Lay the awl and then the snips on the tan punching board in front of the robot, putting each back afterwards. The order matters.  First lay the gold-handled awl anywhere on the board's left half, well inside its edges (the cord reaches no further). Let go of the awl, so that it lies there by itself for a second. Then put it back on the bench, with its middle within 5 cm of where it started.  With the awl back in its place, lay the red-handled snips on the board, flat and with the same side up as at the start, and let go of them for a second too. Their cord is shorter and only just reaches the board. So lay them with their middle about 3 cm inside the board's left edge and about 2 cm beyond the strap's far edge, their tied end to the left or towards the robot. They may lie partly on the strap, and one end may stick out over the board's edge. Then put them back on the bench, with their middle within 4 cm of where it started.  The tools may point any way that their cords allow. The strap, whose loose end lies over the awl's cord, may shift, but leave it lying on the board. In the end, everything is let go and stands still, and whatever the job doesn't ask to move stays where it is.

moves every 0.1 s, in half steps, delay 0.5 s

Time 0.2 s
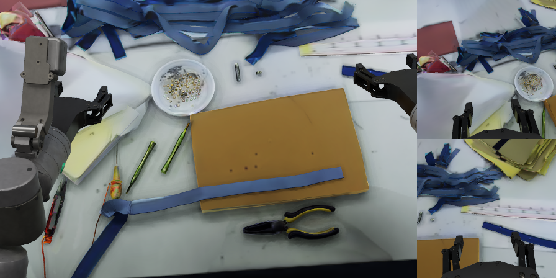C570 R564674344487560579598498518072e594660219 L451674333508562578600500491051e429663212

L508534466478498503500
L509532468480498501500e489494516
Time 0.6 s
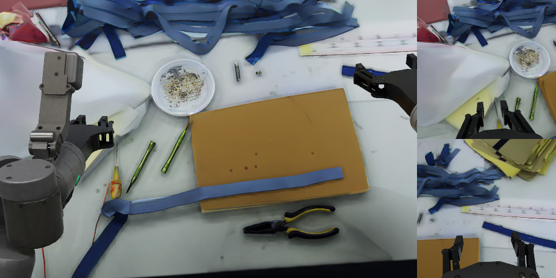C570 R564674344487560579598498518072e594660219 L454683324505576565600497495026e424661214

L491520482488500507500
L499516484490500504500e446444542
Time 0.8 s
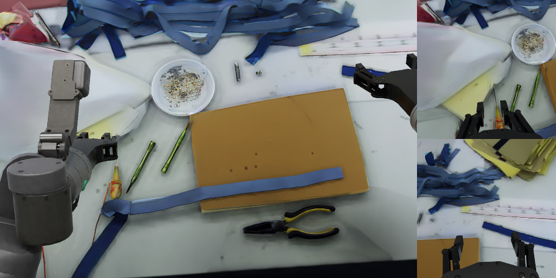C570 R564674344487560579598498518072e594660219 L455688319503583556600498497026e423660216

L501516482488498503500e450442544
L495514486490498506500
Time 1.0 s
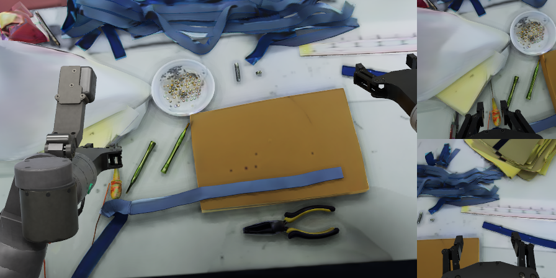C570 R564674344487560579598498518072e594660219 L457691315504587550600497499026e420658219

L500512490492500502500
L500512490494500502500
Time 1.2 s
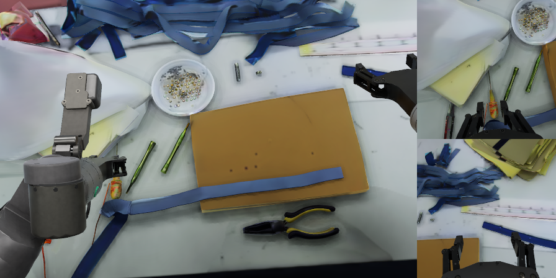C570 R564674344487560579598498518072e594660219 L457694312502590544600498500026e409651223

L498510492494498502500e485476519
L498510490494498502500e485474521
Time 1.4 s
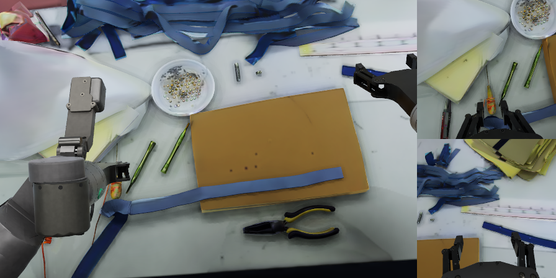C570 R564674344487560579598498518072e594660219 L457696310502592540600498501026e405646227

L498508492494498502500
L500506494
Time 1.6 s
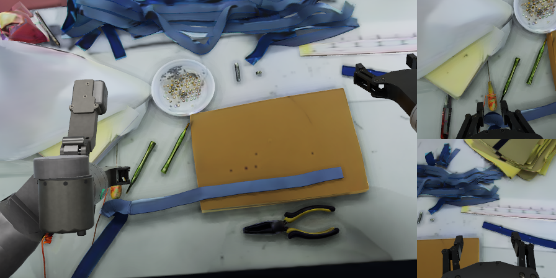C570 R564674344487560579598498518072e594660219 L457697309500593537600499501026e402643230

hold
Le494488508
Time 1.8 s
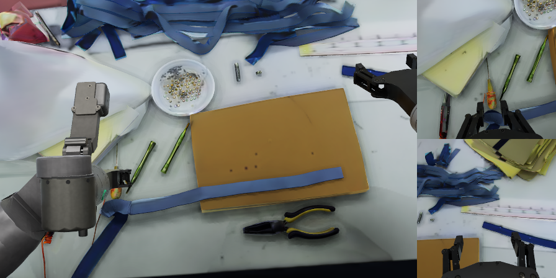C570 R564674344487560579598498518072e594660219 L458699308500594535600499502026e401641232

Le494488508
hold
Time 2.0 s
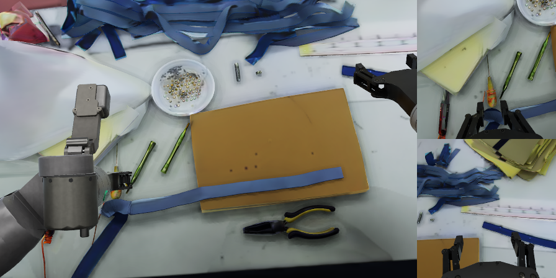C570 R564674344487560579598498518072e594660219 L458699307499594533600500502026e400639233

hold
hold
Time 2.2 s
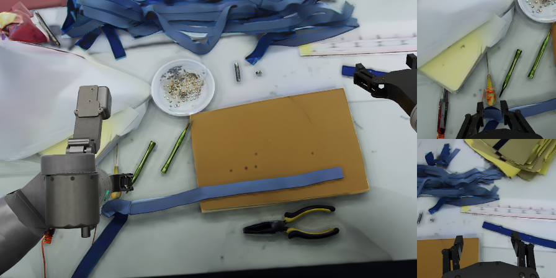C570 R564674344487560579598498518072e594660219 L458700306499595531600500503026e399638234

L500514502484498499500
L500526504470496499500
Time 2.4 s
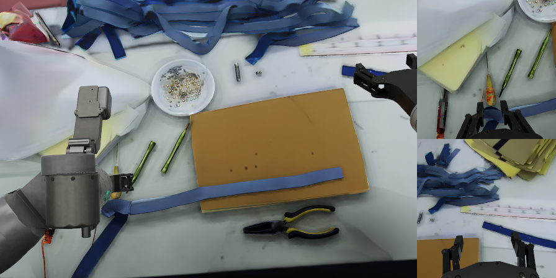C570 R564674344487560579598498518072e594660219 L458700306499595531600500503026e399637235

L495528516472496501500
L493530516474496501500e515470567
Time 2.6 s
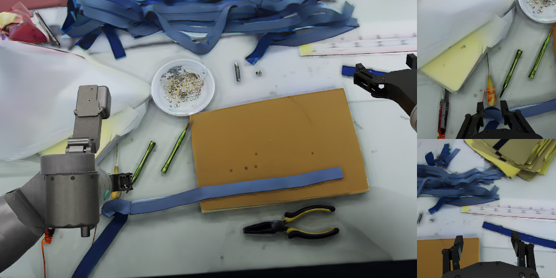C570 R564674344487560579598498518072e594660219 L458700306499595531600500503026e399637235

L496538510486498501500e510480543
L493540512
L500530500
